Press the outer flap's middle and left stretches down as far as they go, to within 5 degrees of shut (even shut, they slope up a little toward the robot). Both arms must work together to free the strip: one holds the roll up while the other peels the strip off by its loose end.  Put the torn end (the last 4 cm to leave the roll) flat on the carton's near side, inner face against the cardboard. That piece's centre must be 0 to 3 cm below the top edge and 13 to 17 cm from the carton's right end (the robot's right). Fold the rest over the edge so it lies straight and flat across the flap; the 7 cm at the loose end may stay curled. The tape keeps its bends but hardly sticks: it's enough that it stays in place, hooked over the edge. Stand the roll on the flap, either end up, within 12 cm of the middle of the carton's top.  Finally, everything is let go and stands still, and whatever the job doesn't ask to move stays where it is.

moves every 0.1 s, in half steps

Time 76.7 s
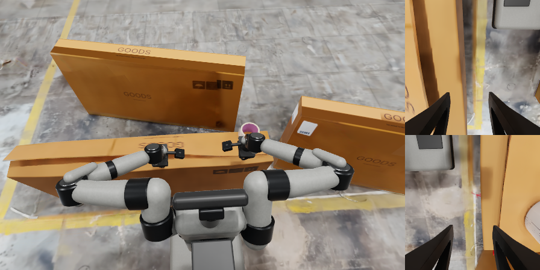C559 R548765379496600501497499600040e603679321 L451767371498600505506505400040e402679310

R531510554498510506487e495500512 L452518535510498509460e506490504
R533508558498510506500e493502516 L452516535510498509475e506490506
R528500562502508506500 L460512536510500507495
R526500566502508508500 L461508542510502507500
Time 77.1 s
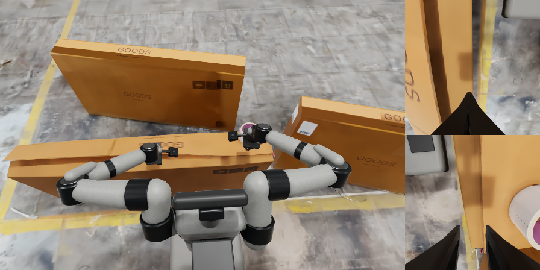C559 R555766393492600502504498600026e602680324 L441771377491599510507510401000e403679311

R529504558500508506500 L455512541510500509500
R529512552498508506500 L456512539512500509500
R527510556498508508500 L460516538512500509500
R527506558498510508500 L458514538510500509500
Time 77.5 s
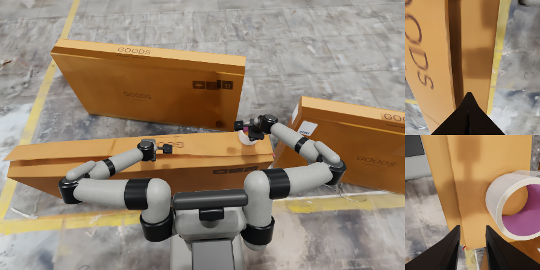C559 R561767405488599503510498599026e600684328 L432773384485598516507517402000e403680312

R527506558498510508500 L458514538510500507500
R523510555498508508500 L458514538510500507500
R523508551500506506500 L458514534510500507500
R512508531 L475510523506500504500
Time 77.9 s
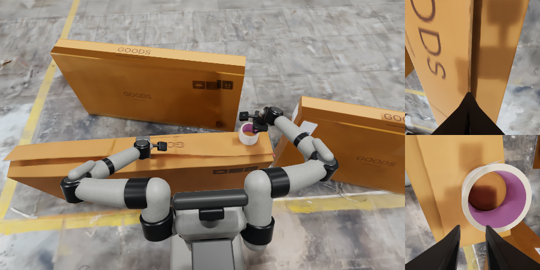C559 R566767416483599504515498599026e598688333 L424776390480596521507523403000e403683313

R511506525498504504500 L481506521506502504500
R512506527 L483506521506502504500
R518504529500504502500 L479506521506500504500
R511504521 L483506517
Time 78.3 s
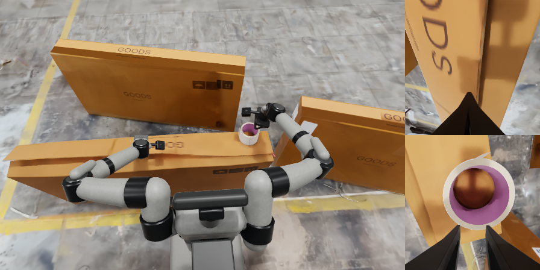C559 R568767421482598505518499598026e596691335 L421777393477595523507525403000e403684314

R507506514498502502500 L487504515504502502500
R507504512 L487502513
R507504510500502502500 L489504511
R506502508 L489502511504500500500
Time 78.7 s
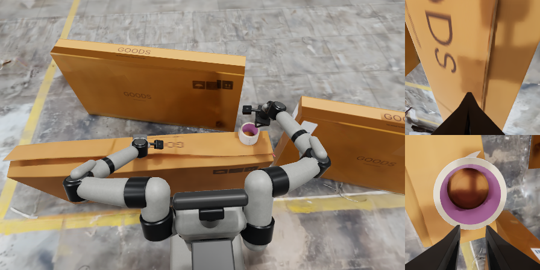C559 R569768424481598505519499598026e595692337 L419778395476594524506526404000e404685315

R508504508 L491502510
R508504508498502500500 L491502510504502502500
R508504508 L489502509
R504502504 L494502508
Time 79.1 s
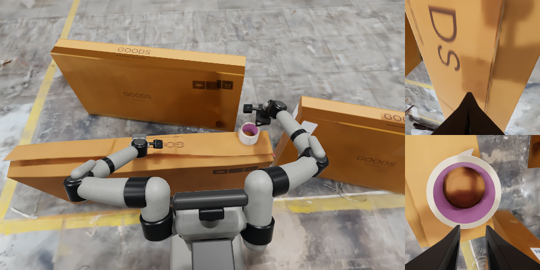C559 R570768426480598505520499598026e594693338 L417778396475594525506527404000e404685315

L498502504
L498500504
L498498506
L498498506
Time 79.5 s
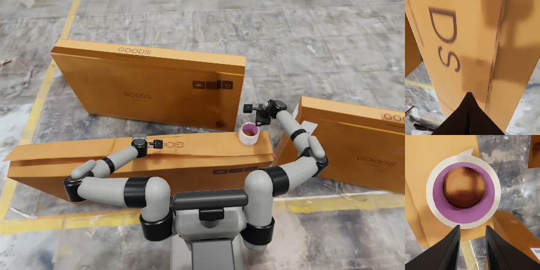C559 R570768426480598505520499598026e593693338 L418778396475594526506528404000e404685315

L496500504
hold
hold
hold
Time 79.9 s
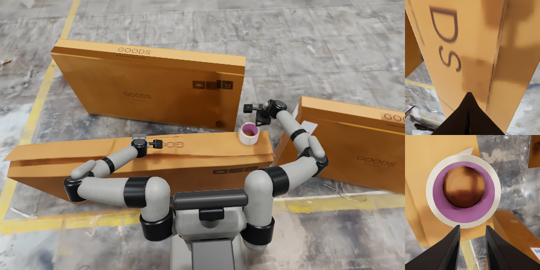C559 R570768426480598505520499598026e593693339 L417778397475593526505528404000e404686315

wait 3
R494510498498486496500 L504522500
R486518497496472492500 L506546502
R478522497495466490500 L512564499
R474526492495466490500 L516566499
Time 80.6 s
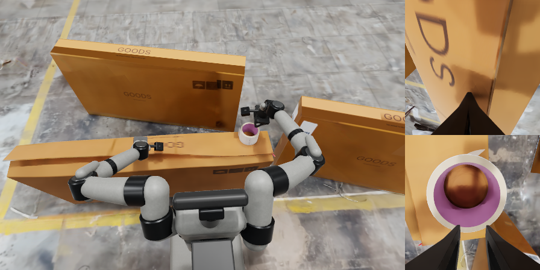C559 R568771426485599500502501600026e591695340 L418787397475593526505528404000e404691317

R476524493495466490500 L512546501
R480522495495466490500 L508534500
R480526495495466490500 L506522498
R478530495495464488500 L506518498
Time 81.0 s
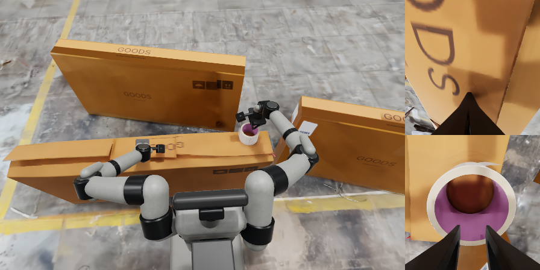C559 R565776426494600494478504598026e588697343 L418792397475593526505528404000e406695319

R480536493496474492500 L506516498
R484538493498484496500 L504514498
R494538496498494498500 L504510498
R498542492 L504504498
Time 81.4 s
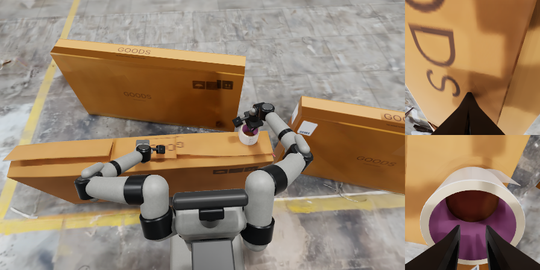C559 R563781425498600492469507595026e585700345 L418794397475593526505528404000e406696319

R496536496 L498474498
R494530498 L490446497
R496524500 L488432497
R496514500504464504500 L472432494
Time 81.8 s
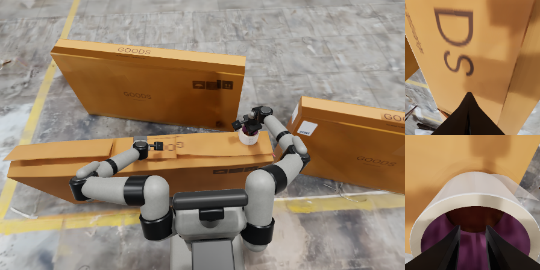C559 R563787424498600491464508593026e583703346 L416785399475593528504530405000e404690317

R498506502504430506500 L471438488
R500500504504432506500 L473446488
R496500504504434508500 L455466487
R490500503503424510500 L443484485
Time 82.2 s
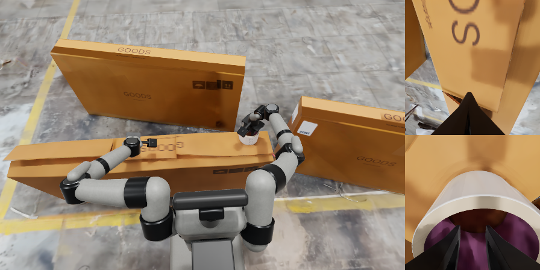C559 R564788423500600491428506569026e580704349 L411776398476593528503530405000e403683313

R488500503502432508500 L435492484
R480500503500464506500 L427496486
R472500504500488506500 L429502486
R484500505 L435506484
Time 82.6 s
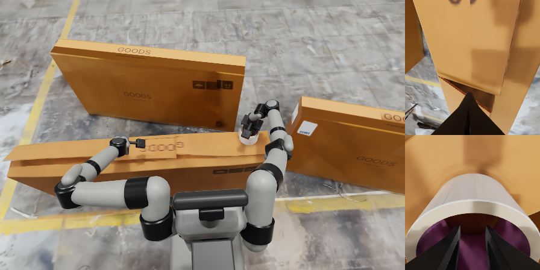C559 R563788424499600491410503544026e571706354 L395775396475593527503529404000e401680308

L431504484
L431504486
L433502486
L431504484
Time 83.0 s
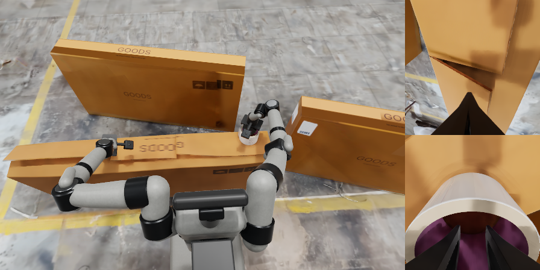C559 R563788424499600491410503544026e570706354 L383775395475593527504529404000e400680307

L437504486
L439504486
L461502490
L472504492
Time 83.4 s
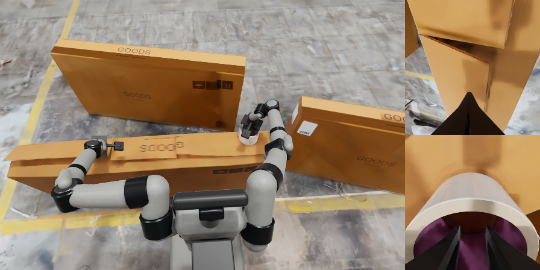C559 R563788424498600491410502544026e570706354 L372775393475593526505528404000e400680306

L476502495
L468502494
L476504495
L482504495
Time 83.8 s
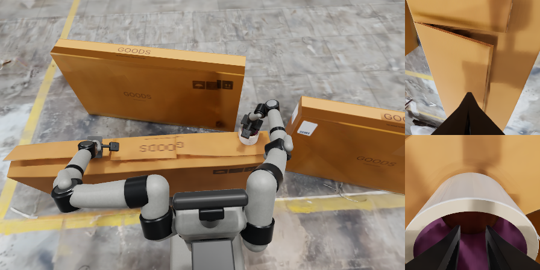C559 R563788424498600491410502544026e570706354 L366775392475593526505528404000e400681306

L488502497
L490500497
L490500499
L488502497
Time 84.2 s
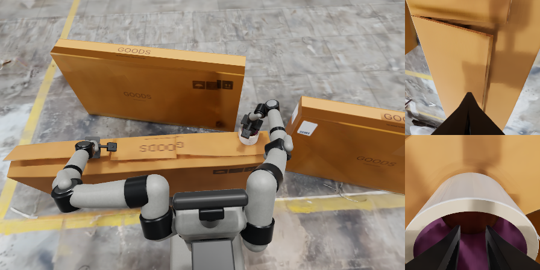C559 R563788424498600491410502544026e570706354 L363775391475593526505528404000e400681306

L488502497
L492502500
hold
hold
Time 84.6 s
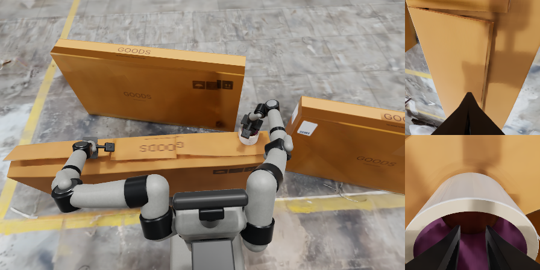C559 R563788424498600491410502544026e570706354 L361775391475593526506528404000e400681306

L506504500
L506504500
L504502500
L504502500
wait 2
R500500500500500500540 L502522500
R500500500500500500540 L500544500
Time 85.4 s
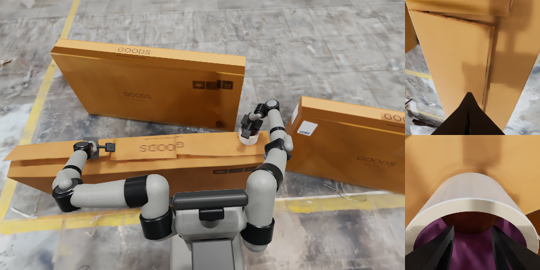C559 R563788424498600491410502544048e570706354 L362778391475593527505529404000e400683307

R500500500500500500540 L500560498
R500500500500500500533 L498560496
R500500500500500500533 L498554500
R500500500500500500533 L498554500
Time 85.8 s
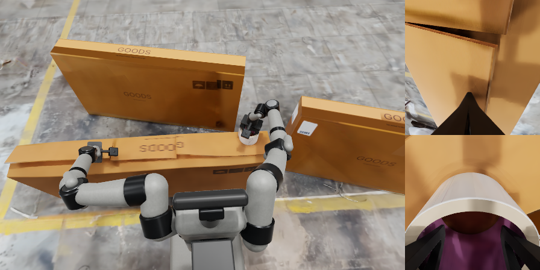C559 R563788424498600491410502544057e570706354 L362787391475593526505528404000e400689310

R500472500504498504533 L498546498
R500444500506494506533 L500536498
R502420504510492507533 L500520500
R499408510512492509533 L500514502
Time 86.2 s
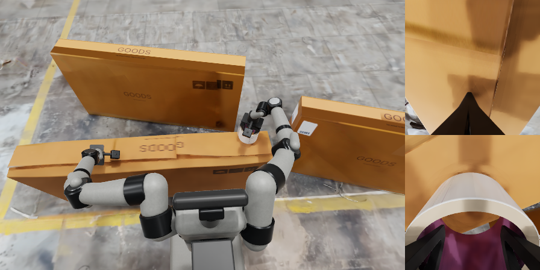C559 R561779423493600494408496539057e577700351 L362795391475593526505528404000e401694312

R498440506508494504533 L498508500
R476468493508490508533 L500508500
R449480477511484513533 L498508500
R441480475511484515533 L498508500
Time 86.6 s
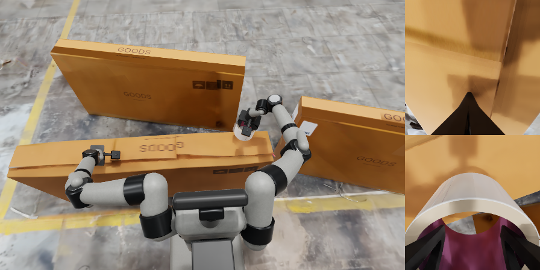C559 R555771421488599499406488531057e583696348 L362796391475593526505528404000e401695313

R449478477509486515533 L498504500
R449478477511486517533
R445480477511484517533
R443484475511484515533 L506474494
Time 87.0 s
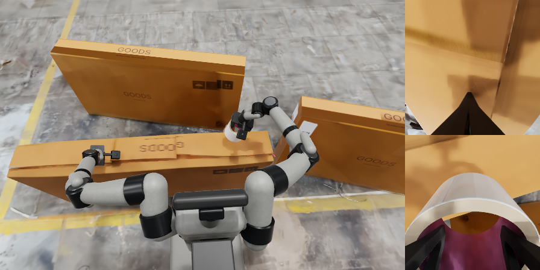C559 R541766416474596505405474517057e588695343 L362796391476593526505528404000e401695312

R447486475511484513533 L514444493
R445486475511484513533 L516426493
R443486477511484515533 L496412492500492502500
R441484477511484515533 L505416484498492498500
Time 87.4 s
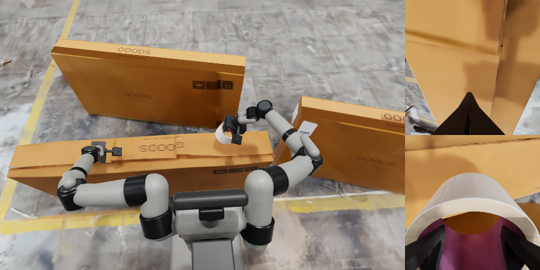C559 R529763411464593508407463503057e591697341 L368784391479594527503528404000e400686308

R443482477511484515533 L517430483498494494500
R439484476511484515533 L529448484497496486500
R437486478513482517533 L537460482493498478500
R447488485511486515533 L537474482491500477500
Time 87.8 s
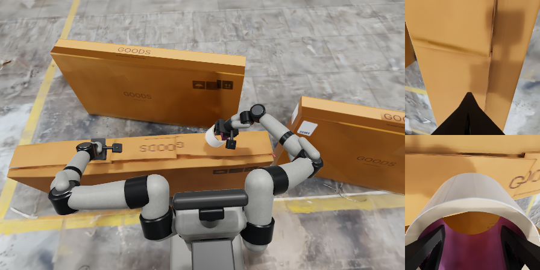C559 R519761406454589509411455489057e592699339 L374776389488596525507526404000e399679304

R445492483513484517533 L545476485493502476500
R433494480515480519533 L555476485494502472500
R439494482511484517533 L543478488493502478500
R441496481511484517533 L541478488493502478500
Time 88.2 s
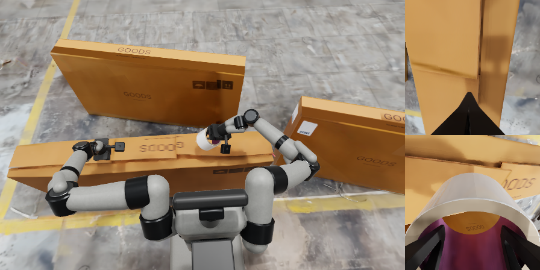C559 R508761401444583509418447476057e591705339 L383773386504598521509520402000e399676302

R437494480515482519533 L551476487494502472500
R441492483511484519533 L541476490495500478500
R437494478511482519533 L541476492495502478500
R437496480515480519533 L553474489494502474500
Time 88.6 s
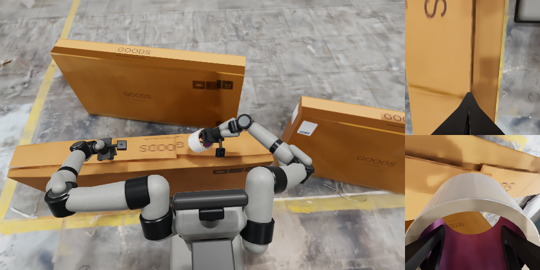C559 R497761397434574509429441460057e588712339 L394770384523596516510514402000e399675301

R441490481511482517533 L543476490495502478500
R439492476509482517533 L541478488495502478500
R435494478513480519533 L551476487494502472500
R441490479511484519533 L541478488493502478500
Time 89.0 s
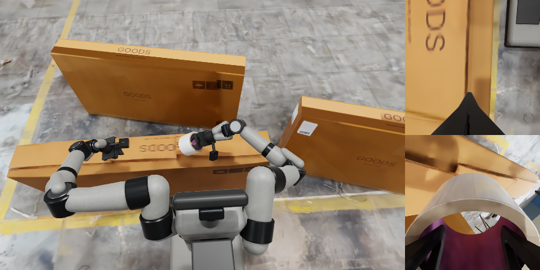C559 R485761393425566505442437448057e584719340 L403766382539591513511509401000e399675301

R437492474511482519533 L541478488493502478500
R434496472513480519533 L551476487494504472500
R437494474509482517533 L543480490495504476500
R437496474509484519533 L543482488493502478500
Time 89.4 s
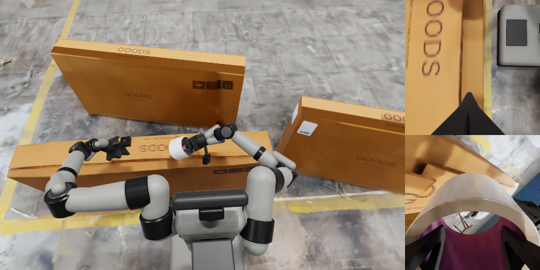C559 R474761388418557499456436436057e578725340 L412763381554584509510504401000e399675301

R435498478513482521533 L551478487494502474500
R443494479511484517533 L545480489495504478500
R469494486504492508533 L551482485494504474500
R490494501502500504533 L563478482490504465500
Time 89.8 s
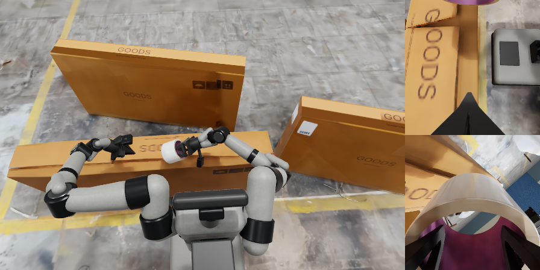C559 R467761384414551494467436430057e574728341 L420759380567574506509500400000e399676301

R498494508502502502532 L573476478490506461500
R498494506502500502532 L575478478490506463500
R498494506502500502532 L577476480490506461500
R498494506502500502532 L575474480490508461500
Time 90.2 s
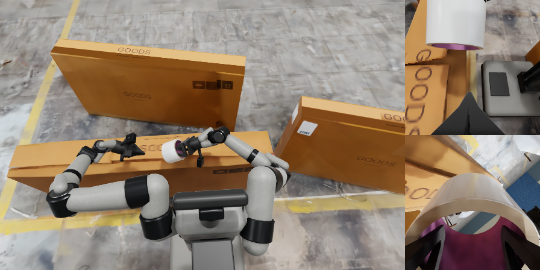C559 R467761384414551494467436430057e574728341 L432755377582557501506494400000e399678302

R496494506502502502532 L547486485493506476500
R498494504502500502532e496508498 L543488484493504480500
R500498502500500500532 L545482487493504478500
R500500500500500500532 L549480485493506476500
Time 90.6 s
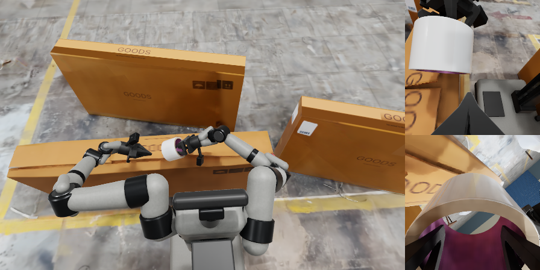C559 R467760386414550496467437430057e573729341 L442751375591542497502489401000e399680303

R498502494500500500532 L531488490497504484500
R498502496500500500532 L525490489497502486500
R500502498500500498532 L525490489497502486500
R500502498500500498532 L529490488495504486500
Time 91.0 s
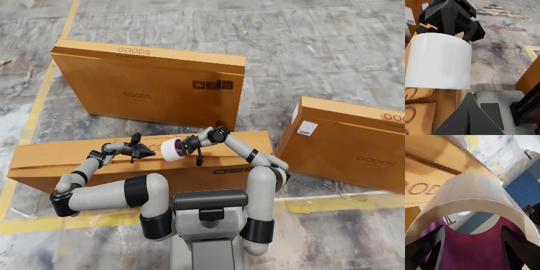C559 R466760385413550495467437430057e573729340 L446750374594534496501487401000e399682303

R500502500500500500532 L525490489495504488500
R500500500500500500532 L521490491497504490500
R500500500500500500532 L517492491496502492500
R500500500500500500532 L517492491496502492500
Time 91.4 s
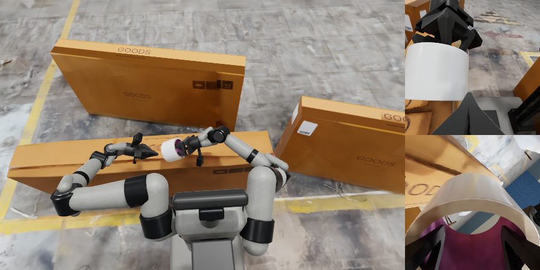C559 R466760385413550495467437430057e573729340 L449749374595530495499486401000e399683304

R500500500500500500532 L517492491496502492500
R500500500500500500532 L516492493498504492500
R500498500500500500532 L515494491498504492500
R500500500500500500532 L510494493498502494500
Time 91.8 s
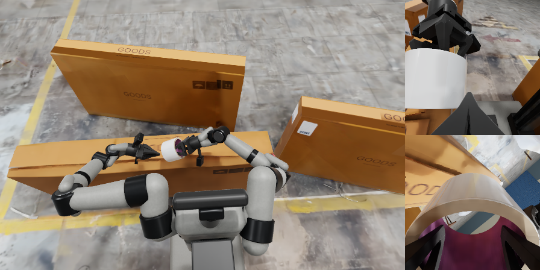C559 R466760385413550495467437430057e573729340 L451749373596526494498486401000e399684304

R500500500500500500532 L506494494
R500500500500500500532 L504494494
R500500500500500500532 L502494496
R500500500500500500532 L502494496
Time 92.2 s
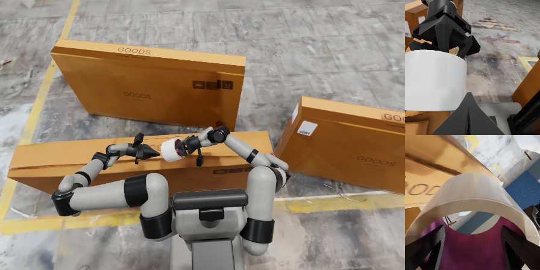C559 R466760385413550495467437430057e573729340 L451748373597525494498485401000e399684304

R500500500500500500532 L502496496
R500500500500500500532 L502498496
R500500500500500500532
R500500500500500500532
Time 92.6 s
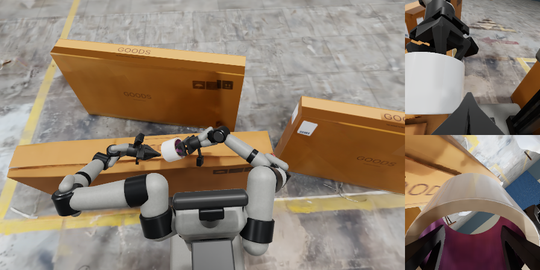C559 R466760385413550495467437430057e573729340 L452748372597525493497485401000e399684304

R500500500500500500532
R500500500500500500532
R500500500500500500532 L510504505500500500522
R500500500500500500532 L522508507500502498522
R500500500500500500532 L528514508500502498518
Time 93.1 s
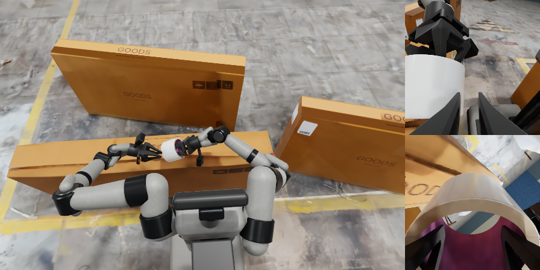C559 R466760385413550495467437430057e573729340 L454748373597523492496485401020e399685304

R500500500500500500532 L529516510
R500500500500500500532 L516516505
R500500500500500500532 L512514501500498500500
R500500500500500500532 L512518499
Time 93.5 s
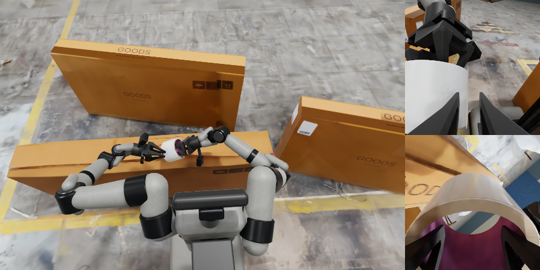C559 R466760385413550495467437430057e573729340 L457749374597522493496486401021e399686306

R500500500500500500532 L512516497
R500500500500500500532 L512512495
R500500500500500500532 L510512497
R500500500500500500532 L510514497
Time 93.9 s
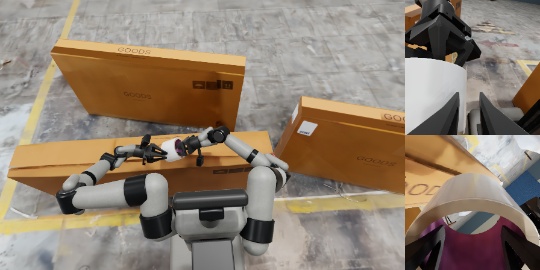C559 R466760385413550495467437430057e573729340 L459751373597522493496485401021e399687306

R500500500500500500532 L508512494
R500500500500500500532 L508512494
R500500500500500500532 L508512494
R500500500500500500532 L506512496
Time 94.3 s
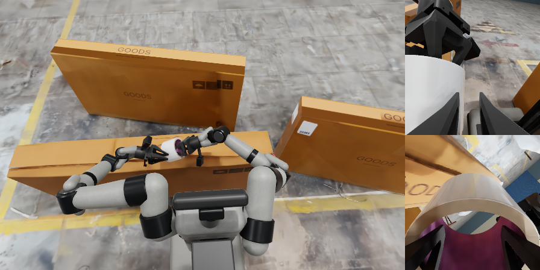C559 R466760385413550495467437430057e573729340 L460753372597522493496485401021e399688306

R500500500500500500532 L506508498
R500500500500500500532 L504504500
R500500500500500500532 L504504500
R500500500500500500532 L502504500
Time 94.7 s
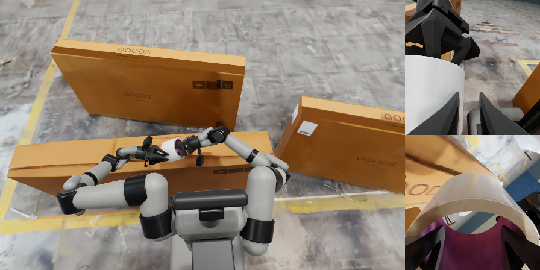C559 R466760385414550495467437430057e573729340 L460753372597522493496486401021e399688306

R500500500500500500532 L502504500
R500498500500500500532
R500498500500500500532 L502502500500500500479
R500498500500500500532 L500502498498500500479
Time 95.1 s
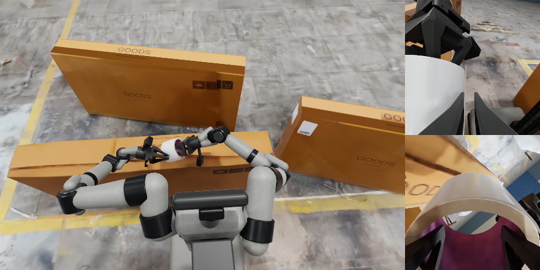C559 R466760385414550495467437430057e573729340 L461753372597522493496486401006e399689306

R500500500500500500532 L500500498498500500490
R500502502500500500532
R500500502500500500532
R500502502500500500532
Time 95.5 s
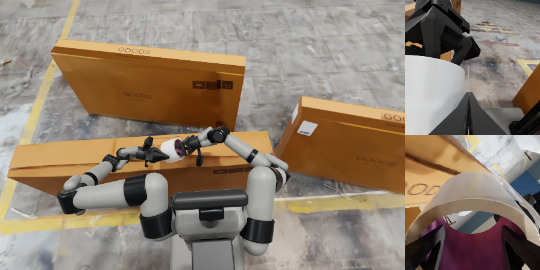C559 R466760385414550495468437429058e573729340 L461754372597522493496486401000e399688306

R502502500500500500532
R500502500500500500532
R502502500484510499532 L494492502
R502502500468518498532 L490482505
R500502502446532497532 L483472511
R500502500432540496532 L475466519
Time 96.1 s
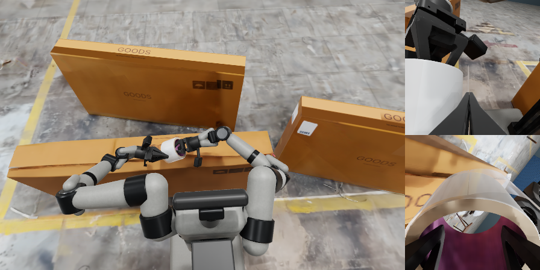C559 R466760385413550495457421455058e574731339 L460751372597521492495485401000e399687306

R500502498420544495532 L471460516
R502504502414550495532 L469454514
R506512500410550493532 L467454512
R506510496412550493532 L469456512
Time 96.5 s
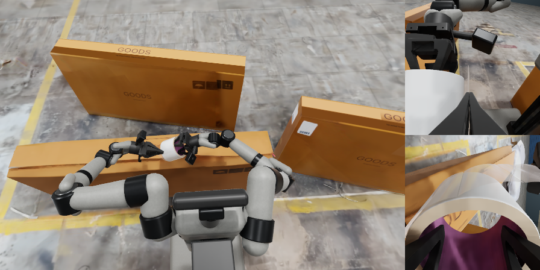C559 R466759386413549496452416524058e577731336 L455743374597521492495485401000e399682304

R504506492412548493532e527492482 L470456500504498502500
R505504490412548495532e523494485 L471454488508494502500
R504506492412548495532 L469452482512492503500
R502502494412548495532 L469452482516490501500
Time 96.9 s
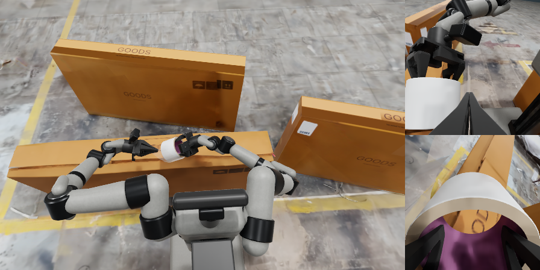C559 R466760386413549496470452583058e580731333 L450735371597523496498490401000e399675299

R500502492412548495532 L469454478518490501500
R500500492414548495532 L470454472518488501500
R498492498416550497531 L472454464520488501500
R496490500416550497531 L472454460522486501500
